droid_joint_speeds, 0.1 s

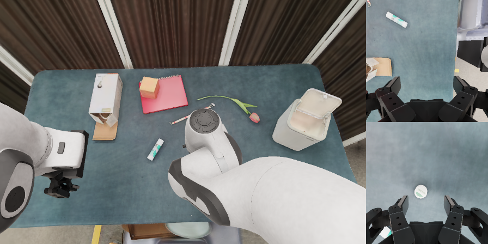R joints 11 7 12 -146 -3 154 53, 421 -73 92, 1 0 -100, -96 -29 -1, 58. L joints 0 -41 0 -153 0 112 44, 333 248 318, 1 0 -100, -100 -1 -1, 85. Camera 223 -26 866, 40 0 -92, -2 -100 -1

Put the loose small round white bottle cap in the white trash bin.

[0.04, 0.20, -0.05, 0.05, -0.11, 0.15, 0.09, 0.32, 0.00, 0.00, 0.00, 0.00, 0.00, 0.00, 0.00, 0.00]
